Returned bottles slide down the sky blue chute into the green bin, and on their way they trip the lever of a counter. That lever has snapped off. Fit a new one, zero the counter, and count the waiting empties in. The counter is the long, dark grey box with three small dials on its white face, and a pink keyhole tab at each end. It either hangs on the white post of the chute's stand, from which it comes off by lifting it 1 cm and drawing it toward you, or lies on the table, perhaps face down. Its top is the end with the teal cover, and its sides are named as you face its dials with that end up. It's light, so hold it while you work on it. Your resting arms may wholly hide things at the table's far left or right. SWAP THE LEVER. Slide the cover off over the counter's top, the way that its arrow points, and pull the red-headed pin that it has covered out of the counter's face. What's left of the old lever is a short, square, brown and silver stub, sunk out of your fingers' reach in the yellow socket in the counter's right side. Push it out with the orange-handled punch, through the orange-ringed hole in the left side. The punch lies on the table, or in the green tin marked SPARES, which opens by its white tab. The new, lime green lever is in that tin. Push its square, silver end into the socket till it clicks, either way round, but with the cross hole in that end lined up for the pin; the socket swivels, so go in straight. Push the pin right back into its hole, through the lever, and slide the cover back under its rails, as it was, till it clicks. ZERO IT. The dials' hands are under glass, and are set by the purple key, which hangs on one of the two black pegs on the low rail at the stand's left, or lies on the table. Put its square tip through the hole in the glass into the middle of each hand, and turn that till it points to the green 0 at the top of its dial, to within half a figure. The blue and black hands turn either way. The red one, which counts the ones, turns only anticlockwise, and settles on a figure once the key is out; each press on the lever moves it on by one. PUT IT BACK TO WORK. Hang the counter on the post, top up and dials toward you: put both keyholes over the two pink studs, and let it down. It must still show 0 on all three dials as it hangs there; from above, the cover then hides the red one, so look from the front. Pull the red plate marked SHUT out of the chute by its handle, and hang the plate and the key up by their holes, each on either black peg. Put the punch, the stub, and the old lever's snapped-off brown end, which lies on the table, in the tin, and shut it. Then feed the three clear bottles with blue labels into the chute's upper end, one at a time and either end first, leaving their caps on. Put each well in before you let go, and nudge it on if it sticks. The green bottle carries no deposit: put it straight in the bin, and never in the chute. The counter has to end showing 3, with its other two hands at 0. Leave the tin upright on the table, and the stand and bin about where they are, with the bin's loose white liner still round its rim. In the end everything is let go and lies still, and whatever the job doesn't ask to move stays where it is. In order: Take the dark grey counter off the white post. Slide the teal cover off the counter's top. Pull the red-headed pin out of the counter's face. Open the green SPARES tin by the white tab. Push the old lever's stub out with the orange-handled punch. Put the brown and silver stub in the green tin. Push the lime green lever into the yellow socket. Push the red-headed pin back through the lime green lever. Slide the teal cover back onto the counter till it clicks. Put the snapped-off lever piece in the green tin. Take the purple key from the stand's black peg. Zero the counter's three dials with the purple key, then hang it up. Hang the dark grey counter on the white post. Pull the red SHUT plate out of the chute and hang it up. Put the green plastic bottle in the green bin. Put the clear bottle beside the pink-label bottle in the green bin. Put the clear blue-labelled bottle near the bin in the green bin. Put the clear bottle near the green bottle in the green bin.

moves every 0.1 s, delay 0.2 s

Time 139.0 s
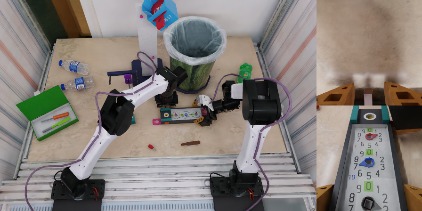C561 R540737372414551495494500600068 L509741384499600509600501506027

R500502501
R500502501 L500499500500500500495
R501502501 L500499500500500500495
R501502501 L500499500500500500494
R501502501 L500499499500500500494
R501502501 L500499499500500500494
R501502501 L500499499500500500494
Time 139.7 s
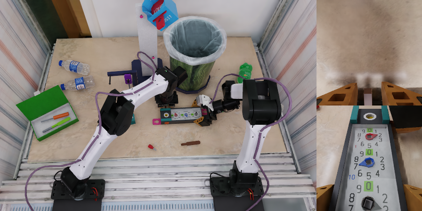C561 R540737372414551495494500600068 L509741384499600510600501506020

R500502501 L500499499500500500494
R500502501 L500499499500500500495
R501502501 L500499500500500500495
R501502501 L500499499500500500495
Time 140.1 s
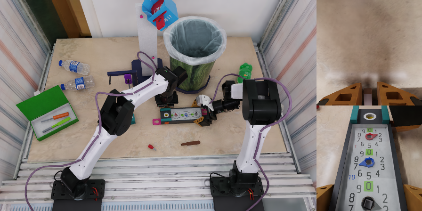C561 R540737372414551495494500600068 L509741384499600510600501506011

R501502501 L500499500500500500495
R500502501 L500499500500500500495
R501502501 L500499500500500500495
R501502501 L500499500500500500507
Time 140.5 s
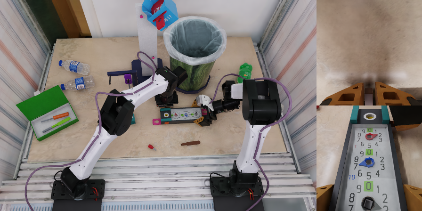C561 R540737372414551495494500600068 L509741384499600510600501506007

R501502501
R500502501
R500502501
R501502501
R501502501
R501502501
R500502501
R500502501
R501502501
R501502501
R501502501
R500502501
R501502501 L502499502503501499500
R501502501 L505498504507501498500
R501502501 L504498502508501498500
R500502501 L501498501509501499500
